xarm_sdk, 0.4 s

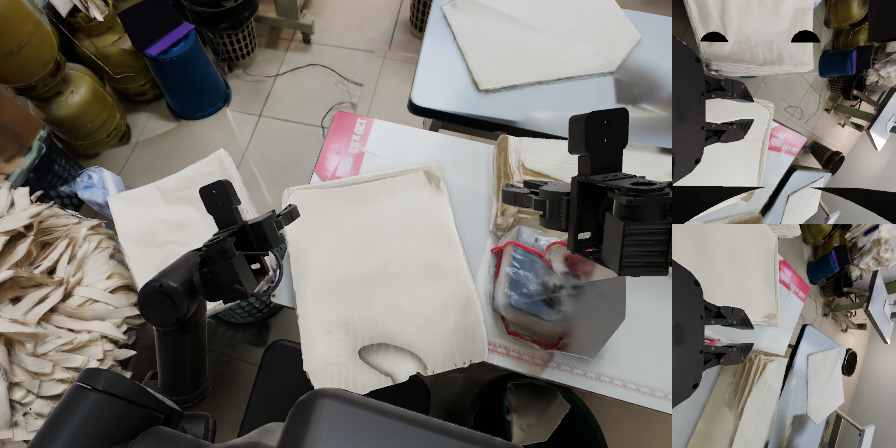R 498 -200 226, 56 14 -81, 37 -93 9, 29. L 389 232 100, 63 2 -78, 43 -85 32, 35. Camera 153 48 751, 35 9 -93, 26 -97 0
right.set_servo_cartesian([498.4, -199.7, 226.5, 173.4, -34.9, 25.4])
right.set_gripper_position(225)
left.set_servo_cartesian([389.4, 231.9, 100.1, 157.6, -32.5, 39.3])
left.set_gripper_position(274)

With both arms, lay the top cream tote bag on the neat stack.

right.set_servo_cartesian([471.4, -171.2, 184.0, 171.8, -29.6, 26.7])
right.set_gripper_position(219)
left.set_servo_cartesian([350.5, 209.1, 88.6, 165.1, -23.9, 32.9])
left.set_gripper_position(267)
